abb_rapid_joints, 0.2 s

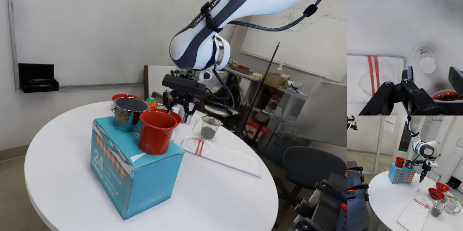R joints 10 52 -17 -93 19 141 45, 676 -62 137, -1 -2 -100, 87 50 -1, 53. Camera 247 500 464, 57 -72 -41, -69 -68 23
MoveAbsJ [10.1,51.6,-17.0,-92.8,18.7,141.2,45.2], vmax, fine, tool0;
g_MoveTo 53.4;

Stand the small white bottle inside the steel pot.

MoveAbsJ [8.6,54.0,-16.0,-89.5,19.3,140.7,44.4], vmax, fine, tool0;
g_MoveTo 54.0;
